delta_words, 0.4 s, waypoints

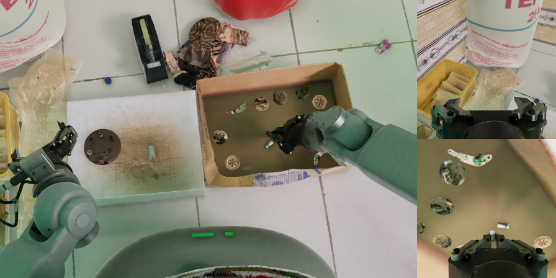R 154 1223 334, -38 89 24, -56 -2 -83, 8. L -349 1023 277, -42 67 61, 82 0 57, 96. Camera 1253, 0 97 26, 100 0 0

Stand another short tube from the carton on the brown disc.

R left 24 up 74 near 10 tipnear 11 cw 13 tipleft 12 close 8 L tipaway 0 open 1
